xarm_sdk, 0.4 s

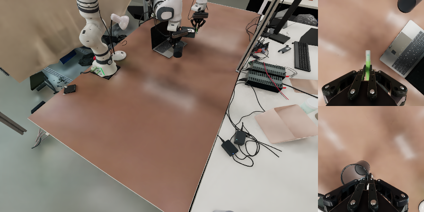R 444 -171 163, 3 2 -100, -58 -81 -3, 7. L 512 176 149, 3 -9 -100, -91 -41 0, 14. Camera 849 -1167 878, -28 49 -83, 88 47 -2
right.set_servo_cartesian([443.7, -170.8, 163.0, -178.3, -0.8, -35.6])
right.set_gripper_position(65)
left.set_servo_cartesian([511.8, 176.0, 149.2, 179.8, -5.3, -65.7])
left.set_gripper_position(138)

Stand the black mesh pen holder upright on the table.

right.set_servo_cartesian([462.8, -93.2, 159.2, -180.0, -0.1, -50.3])
right.set_gripper_position(0)
left.set_servo_cartesian([522.1, 168.7, 156.0, 179.8, -4.7, -72.3])
left.set_gripper_position(3)
